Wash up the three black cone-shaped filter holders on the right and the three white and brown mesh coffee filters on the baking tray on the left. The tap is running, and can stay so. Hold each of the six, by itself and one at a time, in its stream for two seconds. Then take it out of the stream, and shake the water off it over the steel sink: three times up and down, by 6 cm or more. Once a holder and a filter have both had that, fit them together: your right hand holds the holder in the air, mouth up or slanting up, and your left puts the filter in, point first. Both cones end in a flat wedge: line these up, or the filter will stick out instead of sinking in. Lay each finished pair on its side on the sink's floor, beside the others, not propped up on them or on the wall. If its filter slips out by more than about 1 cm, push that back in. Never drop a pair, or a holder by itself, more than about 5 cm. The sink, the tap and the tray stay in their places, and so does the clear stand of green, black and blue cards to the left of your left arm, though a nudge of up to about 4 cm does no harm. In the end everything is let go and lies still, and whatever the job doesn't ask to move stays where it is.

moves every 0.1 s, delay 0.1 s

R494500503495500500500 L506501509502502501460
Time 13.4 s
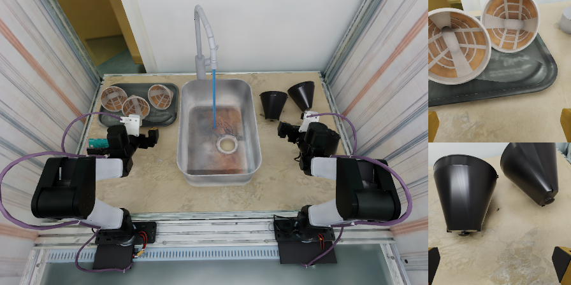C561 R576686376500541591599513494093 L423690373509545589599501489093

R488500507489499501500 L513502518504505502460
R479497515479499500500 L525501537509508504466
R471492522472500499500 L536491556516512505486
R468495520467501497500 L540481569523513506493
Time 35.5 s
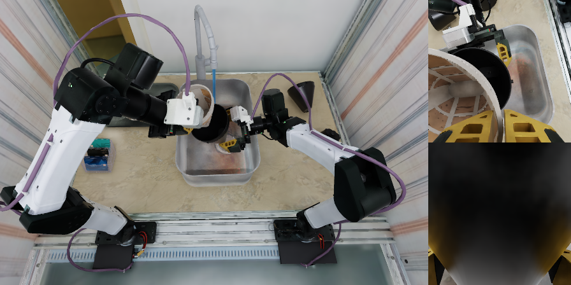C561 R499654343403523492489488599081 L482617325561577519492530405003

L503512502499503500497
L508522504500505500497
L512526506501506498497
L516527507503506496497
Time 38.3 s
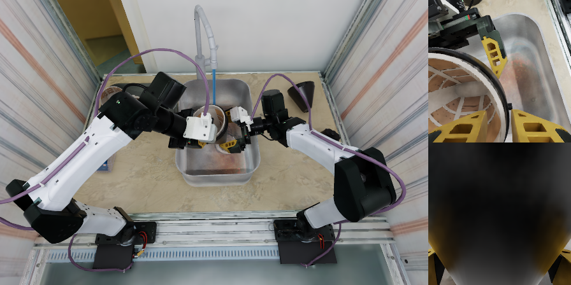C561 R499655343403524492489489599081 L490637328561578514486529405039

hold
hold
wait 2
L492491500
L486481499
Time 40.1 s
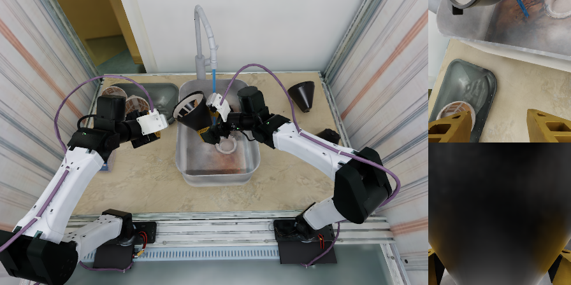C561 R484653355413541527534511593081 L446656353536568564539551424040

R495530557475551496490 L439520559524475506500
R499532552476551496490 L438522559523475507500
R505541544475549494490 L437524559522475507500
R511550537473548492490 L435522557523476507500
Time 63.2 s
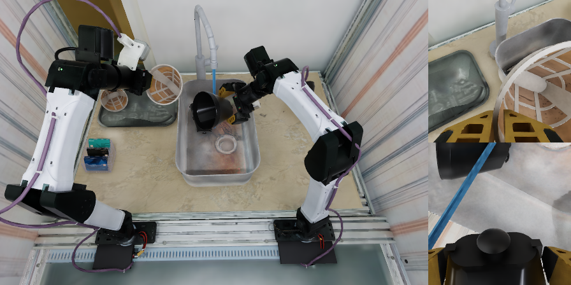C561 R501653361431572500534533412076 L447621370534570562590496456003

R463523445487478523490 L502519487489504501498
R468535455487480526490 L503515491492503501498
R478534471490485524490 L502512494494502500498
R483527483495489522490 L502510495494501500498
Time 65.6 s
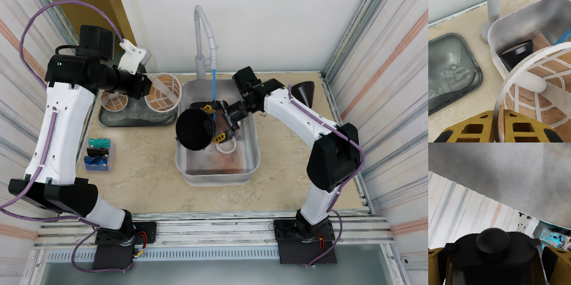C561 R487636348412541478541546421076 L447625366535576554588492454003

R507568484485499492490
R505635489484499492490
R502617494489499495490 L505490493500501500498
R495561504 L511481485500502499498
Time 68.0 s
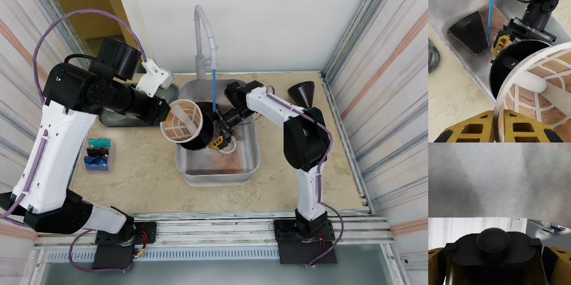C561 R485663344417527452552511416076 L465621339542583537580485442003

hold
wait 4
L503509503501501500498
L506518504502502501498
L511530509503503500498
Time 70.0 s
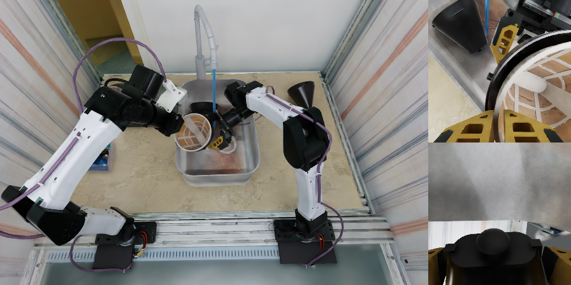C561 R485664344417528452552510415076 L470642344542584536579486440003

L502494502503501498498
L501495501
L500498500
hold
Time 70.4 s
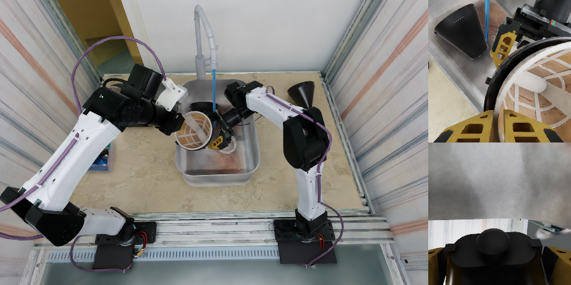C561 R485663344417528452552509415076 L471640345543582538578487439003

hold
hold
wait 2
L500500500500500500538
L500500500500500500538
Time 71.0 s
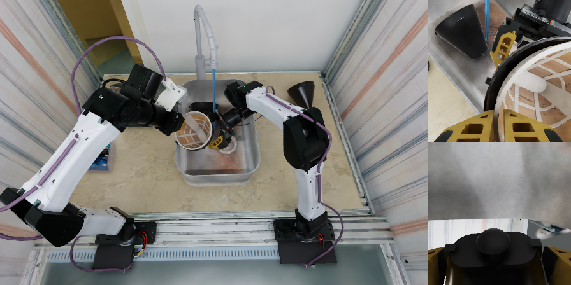C561 R485663344417528452552509415076 L471640345543582538578487439015

L500500500500500500525
hold
hold
hold
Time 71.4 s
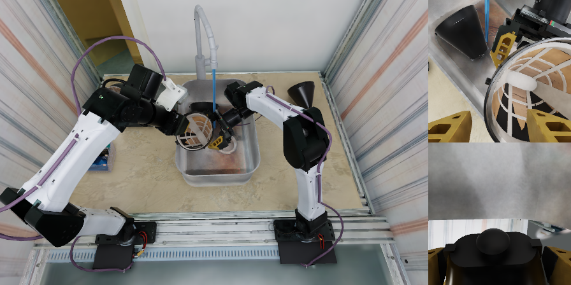C561 R485663344417528452552510415076 L471640345543582538578487439039

L495490496
L490480492
L474483502505492502500
L459490514510484504500
R504503495504500497490 L450511528513478506500
R507507490507500495490 L450528541515475507500
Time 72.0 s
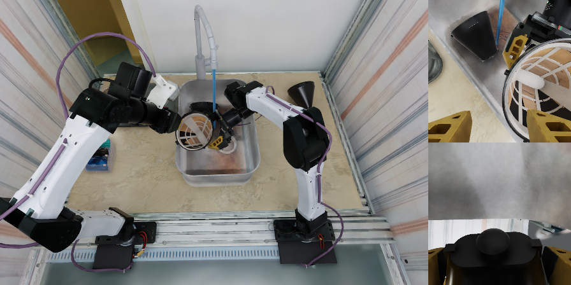C561 R485663344417528452552510415076 L461637346537579548584493446039

R513510485515501488490 L454537553516473507500
R519508481522502481490 L456535560519472506500
R519500490527502474490 L457528563523472505500
R518496499529503468490 L456523564525471504500
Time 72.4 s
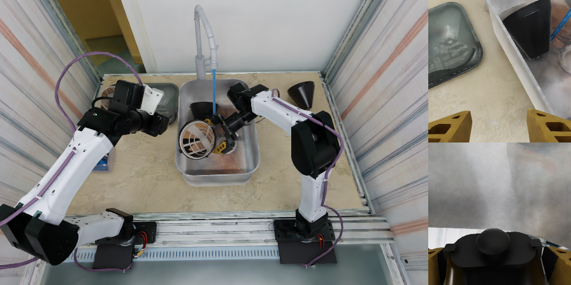C561 R489664340421546459554519418076 L447655358516576562594506468039

R517512509526503463490 L455520565526471503500
R521528513522505459490 L455521567526470503500
R524546509516505460490 L454526567525470503500
R525558507512505463490 L454527565524470503500
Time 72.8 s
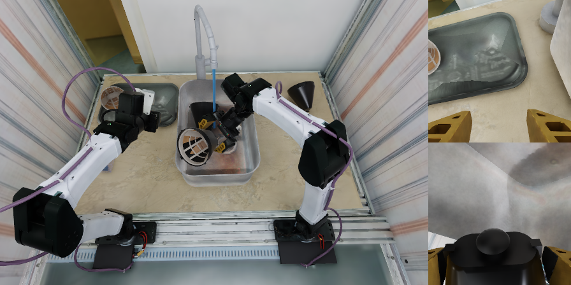C561 R491667342439575475560524424076 L434668374494564577599516494039

R523564505508504468490 L452525563525470503500
R522572504505504471490 L451522562526470502500
R517568505504503478490 L450523560527470502500
R511559507504503484490 L450524557527470502500
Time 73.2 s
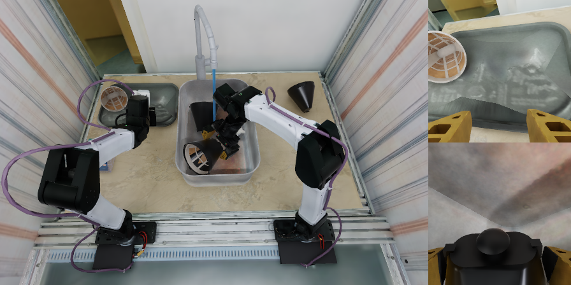C561 R495679341457588480564514425076 L423680389473552581596520518039

R507545508504503489490 L451521555526471502500
R504536507504503492490 L452513556527472501500
R504528505502503494490 L460498551525478500500
R505523503501502494490 L466494541521484499500
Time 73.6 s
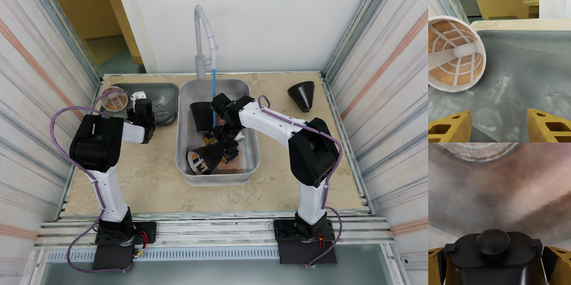C561 R496689342462591483565513425076 L408695406450536579587519546039

R505519502501502494490 L478492524514489499500
R506518502500502493490 L486495514510493499500
R507518501500502493490 L492500506506495499500
R507518500500502493490 L494504504504496499500
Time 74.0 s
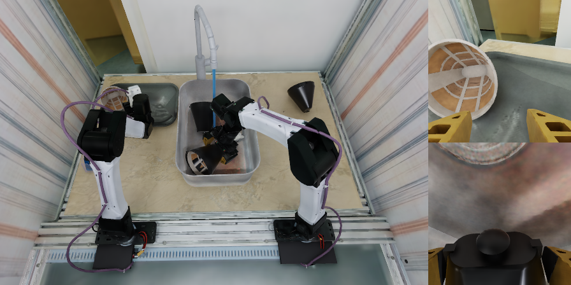C561 R496690343462591484565513425076 L404691411446528579584514552039

R506515500500502494490 L494506504502496499500
R504510500500502496490 L494508503501496499500
R502505501 L494507503501496499500
R501502500 L495504502501497499500
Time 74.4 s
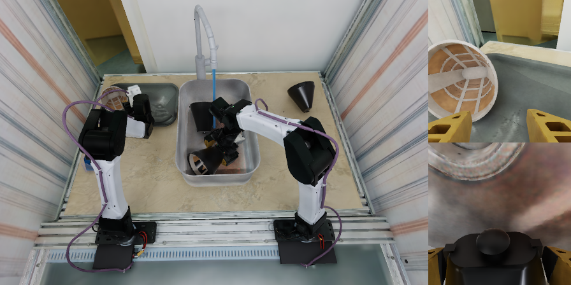C561 R497694343467593485564510424076 L403693412444527578583514554039

L497500501
L499498501
hold
hold
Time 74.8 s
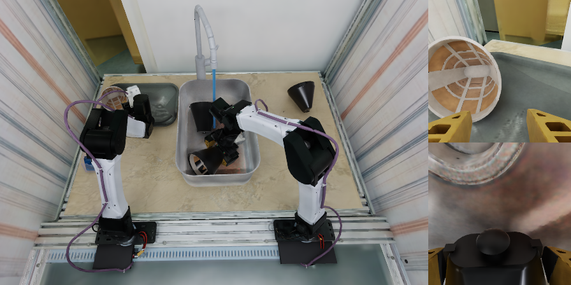C561 R498695343467593485563510423076 L402693412443527577582512556039

hold
hold
R500498500499500500518
R500498500500500500518
R500498500500499500517
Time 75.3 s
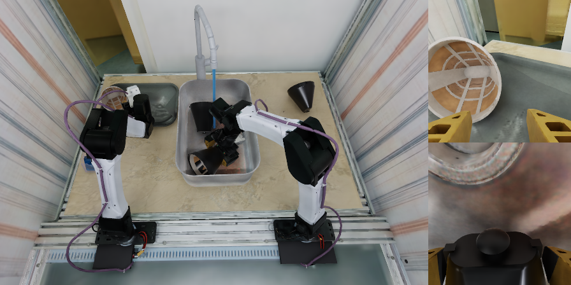C561 R498695343467593485563510423091 L402693412443527577582512556039

hold
hold
hold
hold
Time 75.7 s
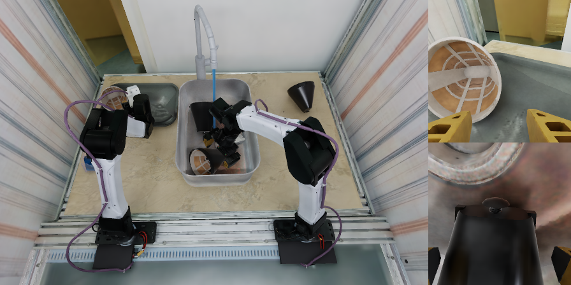C561 R498695343467593485563510423092 L402693412443527577582512556039

hold
R503486501
R506474503
R506452502505493500500
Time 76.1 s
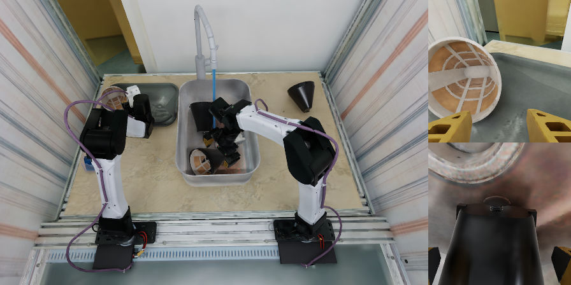C561 R497693343467593485564510423092 L402693412443527577582512556039

R507435498510486500500
R505427494518478499500
R505424490523473499500
R505428488527468498500
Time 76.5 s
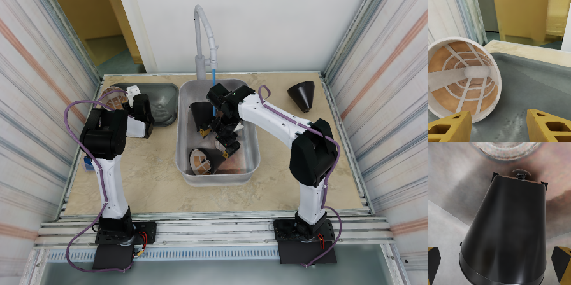C561 R495674345466594492574522437092 L402693412443527577582512556039

R507434490529467497500
R520442501532468495500
R529446510534469495500
R548457525533473494500
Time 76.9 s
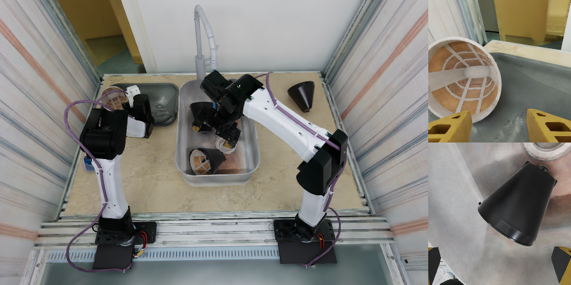C561 R494658343466594505588533467092 L402693412443527577582512556039

R560465536532477494500
R573481547528484493500
R577496550524489492500
R571505552522491493500
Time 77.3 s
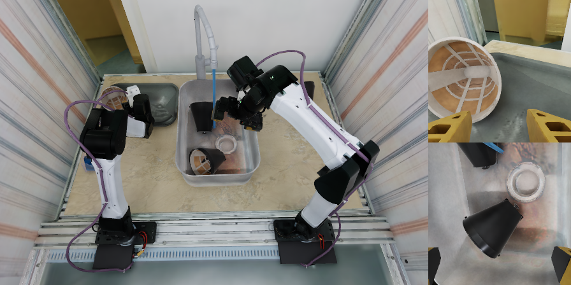C561 R512650352468593521594534492092 L402693412443527577582512556039

R566508554521493495500
R564507553521493496500
R563506553521494497500
R562505552521493497500
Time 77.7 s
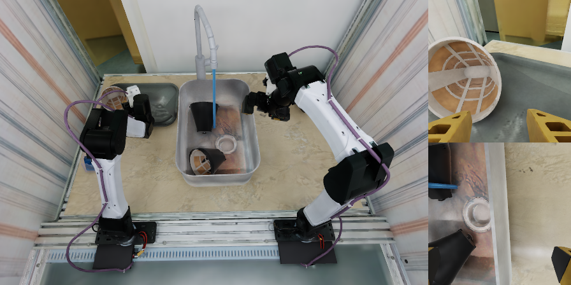C561 R537657366476593529596527495092 L402693412443527577582512556039

R561506551520493497500
R560509551519491496500
R561516551518490495500
R561524550516489493500
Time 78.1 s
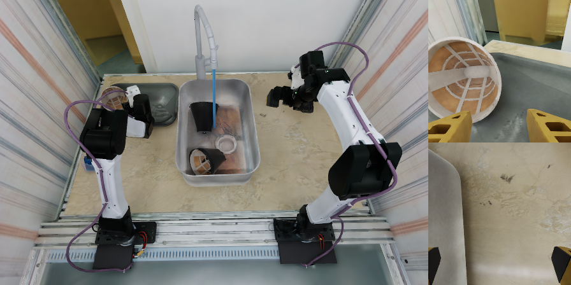C561 R562661380480589542598522499092 L402693412443527577582512556039

R562528548516488492500
R563527547517487491500
R565526547518486490500
R563528546518485489500
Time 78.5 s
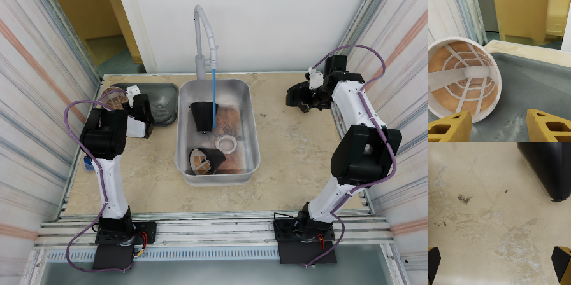C561 R584673391484587547599515507092 L402693412443527577582512556039

R559529547518485488500
R539523545517487490500
R521515544516489492500
R508499536515492494500
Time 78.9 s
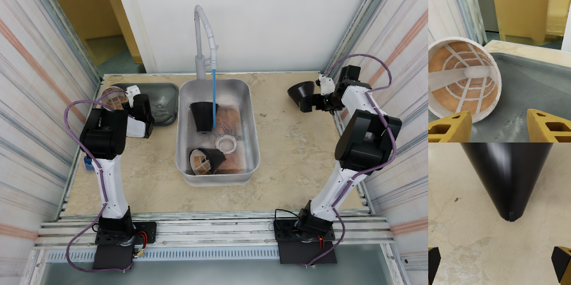C561 R599687398486586549599507515092 L402693412443527577582512556039

R504489529514494496500
R502485523512496497500
R501486520510496498500
R501487518509497499500
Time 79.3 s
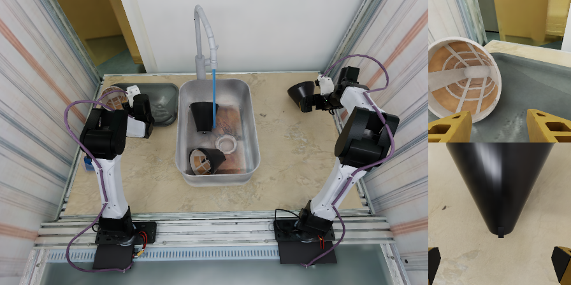C561 R600687401487584552598504518092 L402693412443527577582512556039

R500489516509497499500
R500492513507498499500
R500496509505498500500
R500498506503499500500
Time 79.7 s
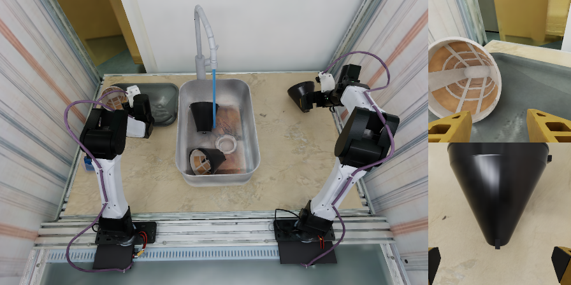C561 R600685404486581557598502521092 L402693412443527577582512556039

R500499503
hold
hold
hold
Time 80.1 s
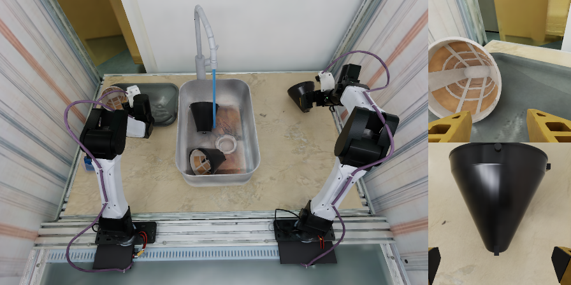C561 R600684405486580558598502521092 L402693412443527577582512556039

hold
R499505503
R498510507
R496520514
R494527519
R494530522
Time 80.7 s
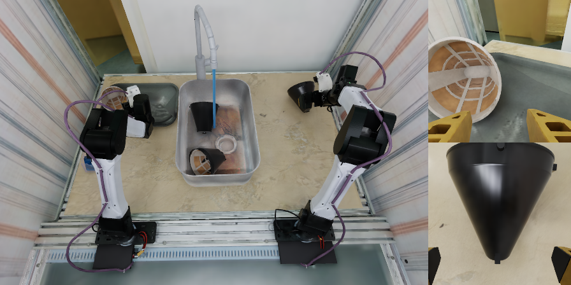C561 R598690409485580558597502523092 L402693412443527577582512556040

R495528524
R499521521501504499500
R502514517501505499500
R501505509501505499500
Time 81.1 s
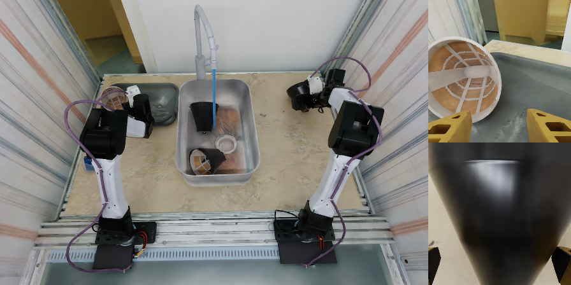C561 R595699414483580557597503525092 L402693412443527577582512556040

R500499505501505498500
R497494499501501494500
R494491495502497491500
R491490490502494488500
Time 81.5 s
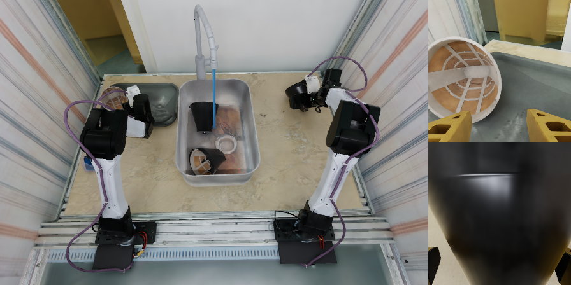C561 R593699416483580558597502526092 L402693412443527577582512556040

R490489485503491485500
R490483483505490486500
R492476485507490487500
R493474486507490490500
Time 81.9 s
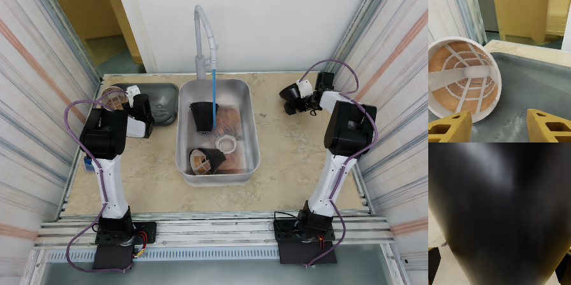C561 R588701412483581556593494536092 L402693412443527577582512556040

R494475486506489492500
R489479480504486494500
R484482474503482496500
R491478471500483499500
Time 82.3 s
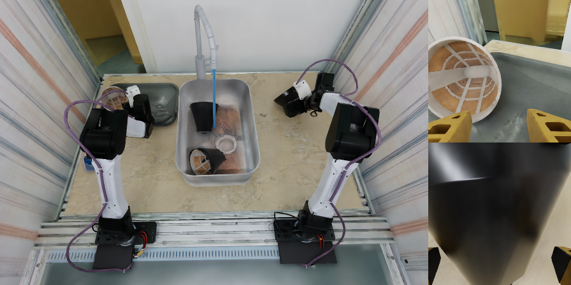C561 R585698409482580557587487547092 L402693412443527577582512556040

R501474471497486500500
R516472471493488503500
R528470472490489504500
R534470475490490506500
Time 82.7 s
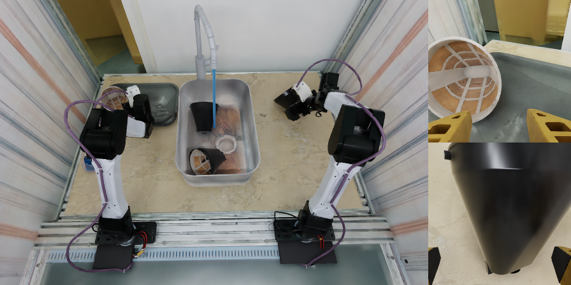C561 R587691404473580553579487560092 L402693412443527577582512556040

R530481472487489508500
R517501469484490510500
R507513466483491511500
R497515468485494510500
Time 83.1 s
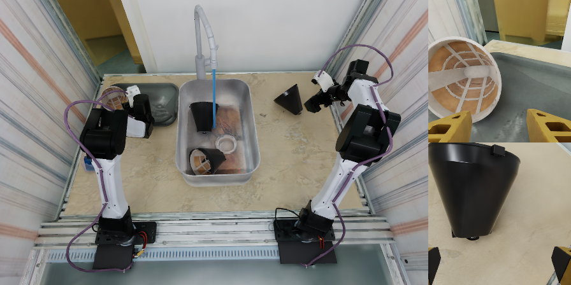C561 R599682404468580551575488565092 L402693412443527577582512556040

R493509474488496508500
R492505480491497506500
R494504484493499505500
R495505484493499505500
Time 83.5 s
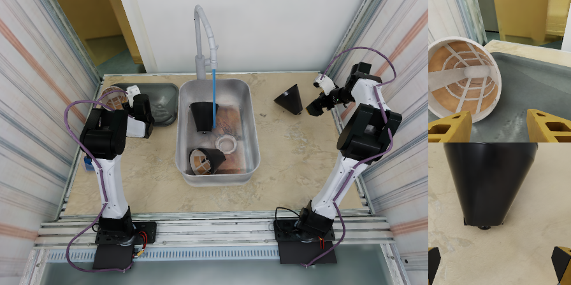C561 R599684401463581545572494569092 L402693412443527577582512556040

R496506485493500504500
R497506486493500504500
R498505489494501503500
R499504492496501502500
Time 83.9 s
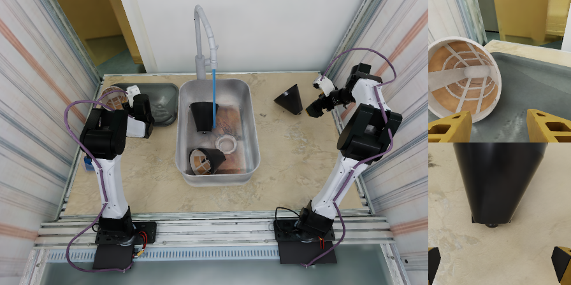C561 R598685398461582541572500570092 L402693412443527577582512556040

R499502496
hold
hold
hold
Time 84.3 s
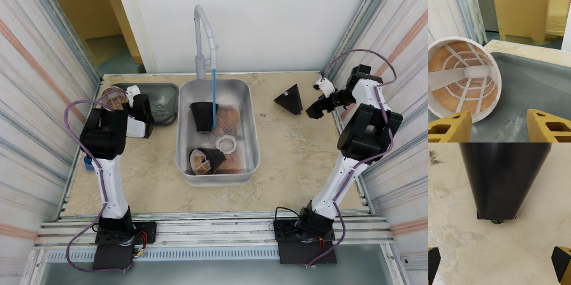C561 R597685397460583540572502569092 L402693412443527577582512556040

R497505503498500502500 L496502505
R495509507495500505500 L492504510
R489518514491500509500 L485508520
R484523519487500512500 L478514525
R479528518488500511500 L477517524
R473529515489500510500 L480517521
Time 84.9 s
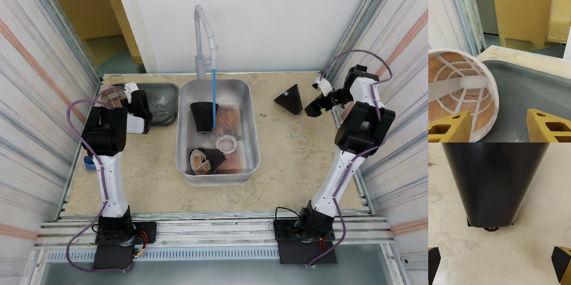C561 R598692403454582534572511569092 L398693419442525578581510557040

R472525509492500507500 L487514515
R476519510495501504500 L491512513
R483513509 L494510507
R488511511 L496508503
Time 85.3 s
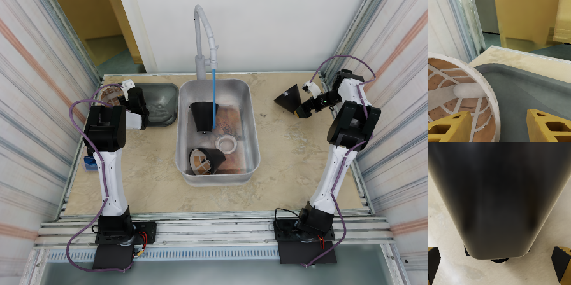C561 R590701405448582525570523568092 L394696425442526578581510557040

R490512512 L496508500
R491514513 L496507499
R492512511 L496506499
R494509509 L496506499
